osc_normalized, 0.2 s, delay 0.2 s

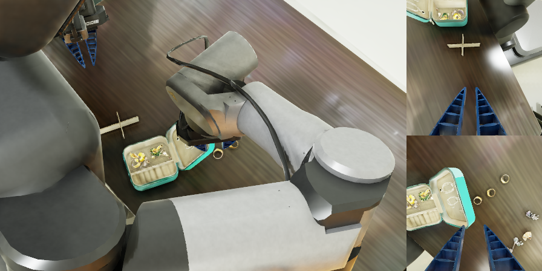R 304 -50 103, 9 7 -99, 85 -53 4, 30. L 224 269 104, -18 -47 -86, -94 34 0, 15. Camera 32 -357 955, 28 35 -89, 78 -62 0

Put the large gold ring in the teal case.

[0.125, 0.027, -0.044, 0.026, -0.003, -0.222, 0.40, 0.000, 0.000, 0.000, 0.000, 0.000, 0.000, 0.69]
